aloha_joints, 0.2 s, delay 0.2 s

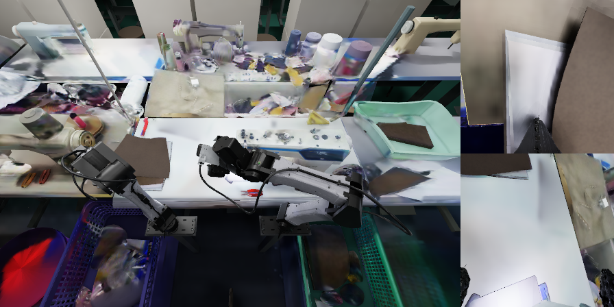R joints 66 67 62 -33 21 -32, 198 53 256, 63 53 -57, 76 -26 60, 94. L joints 55 106 66 -38 -7 -31, 193 554 18, 2 23 -97, 100 -6 1, 0. Camera -198 -9 860, 55 0 -84, 0 -100 0
[0.969, 1.854, 1.154, -0.665, -0.117, -0.539, 0.00, 1.147, 1.162, 1.085, -0.573, 0.362, -0.557, 1.00]

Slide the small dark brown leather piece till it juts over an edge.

[0.928, 1.788, 1.061, -0.687, -0.113, -0.581, 0.00, 1.143, 1.258, 0.944, -0.239, 0.264, -0.788, 1.00]
